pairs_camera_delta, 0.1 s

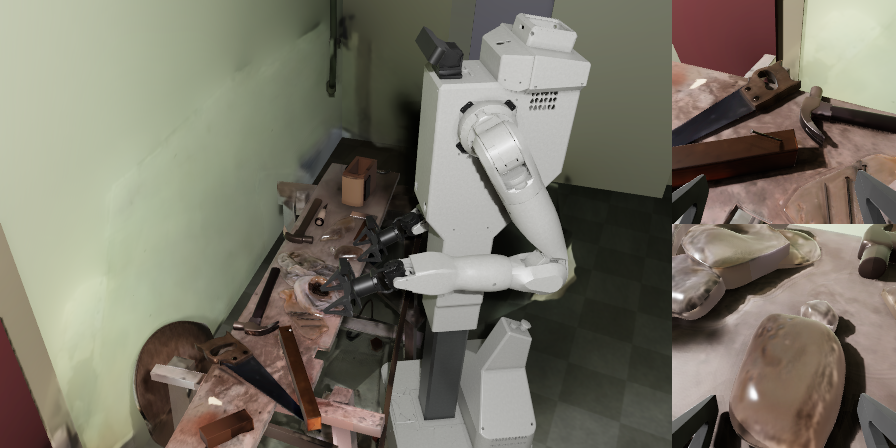R 79 95 2197, -88 45 15, -14 -55 82, 87. L -28 211 1763, -93 35 13, -9 -57 82, 89. Camera 1328, 0 -83 -56

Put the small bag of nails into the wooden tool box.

R: position x=-6 y=+6 z=+4 rotation rx=+0.0 ry=+0.1 rz=+0.1 grip=-2
